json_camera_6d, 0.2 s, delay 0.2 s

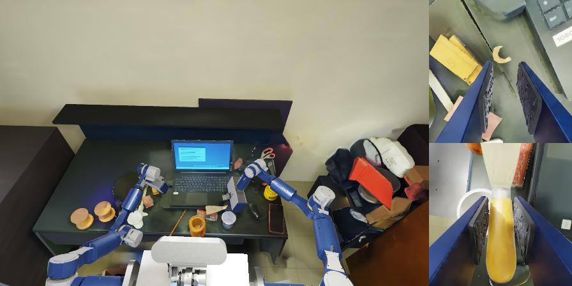R 66 333 1186, -29 68 67, -13 -72 68, 22. L -315 279 1340, 10 51 85, 87 37 -33, 22. Camera 1245, 1 -68 -73
{"right": {"position": [0.066, 0.333, 1.186], "rotation": [-0.948, -0.108, -0.300, -0.133, -0.722, 0.679], "gripper": 0.022}, "left": {"position": [-0.315, 0.279, 1.340], "rotation": [0.488, -0.773, 0.406, 0.867, 0.374, -0.329], "gripper": 0.022}}

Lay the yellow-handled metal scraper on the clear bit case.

{"right": {"position": [-0.011, 0.317, 1.253], "rotation": [-0.953, -0.243, -0.183, 0.056, -0.731, 0.680], "gripper": 0.011}, "left": {"position": [-0.316, 0.284, 1.340], "rotation": [0.488, -0.771, 0.409, 0.867, 0.374, -0.330], "gripper": 0.022}}
